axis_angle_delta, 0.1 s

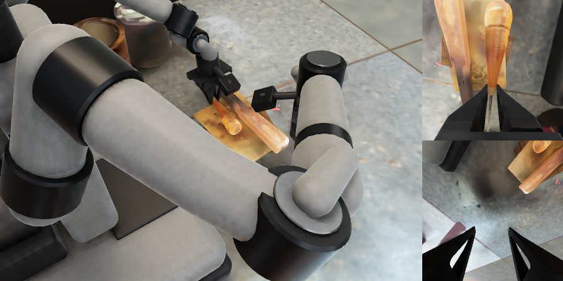R 413 -165 320, 4 -7 -100, 71 70 -2, 61. L 391 144 160, -2 -23 -97, -100 -2 2, 16. Camera -3 -469 947, 32 51 -80, 84 -54 -1

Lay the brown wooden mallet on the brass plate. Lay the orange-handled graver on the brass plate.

right position: -0.1 0.2 0.0; rotation: 0.88 0.37 -0.29 0.5; gripper: 6.1
left position: 0.3 -2.1 -1.2; rotation: -0.16 -0.13 0.98 7.3; gripper: 0.0
